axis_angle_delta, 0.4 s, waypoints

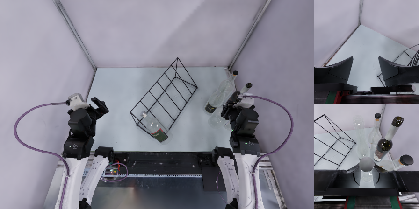R 234 -340 230, 95 -16 -27, -17 -99 -2, 32. L 217 343 264, 92 30 -25, 36 -90 25, 86. Camera -121 11 856, 51 3 -86, 1 -100 -2

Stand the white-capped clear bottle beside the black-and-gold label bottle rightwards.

right position: 0.7 0.3 -3.6; rotation: -0.15 0.47 0.87 3.6; gripper: 0.0
left position: 0.0 0.0 0.0; rotation: -0.16 -0.95 -0.26 0.1
